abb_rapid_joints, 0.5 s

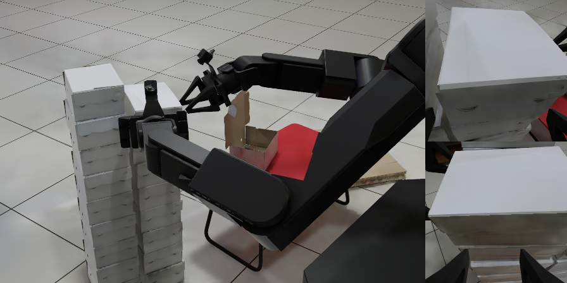R joints -50 -9 45 -57 -32 20 32, 561 216 308, 42 82 -38, 89 -46 0, 45. L joints 30 -50 -21 73 55 -38 -24, 548 345 307, 74 -57 -34, -61 -79 0, 99. Camera -272 1057 871, 58 -65 -49, -75 -66 -1
T_ROB_R: MoveAbsJ [-49.6,-8.7,45.0,-56.7,-31.6,20.0,31.8], vmax, fine, tool0;
T_ROB_R: g_MoveTo 44.7;
T_ROB_L: MoveAbsJ [29.5,-49.6,-20.6,72.9,54.6,-37.6,-23.6], vmax, fine, tool0;
T_ROB_L: g_MoveTo 99.1;

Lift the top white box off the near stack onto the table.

T_ROB_R: MoveAbsJ [-52.3,-10.3,49.2,-53.1,-35.2,18.1,29.1], vmax, fine, tool0;
T_ROB_R: g_MoveTo 43.8;
T_ROB_L: MoveAbsJ [29.5,-48.2,-21.2,74.5,54.4,-35.8,-24.9], vmax, fine, tool0;
T_ROB_L: g_MoveTo 99.9;
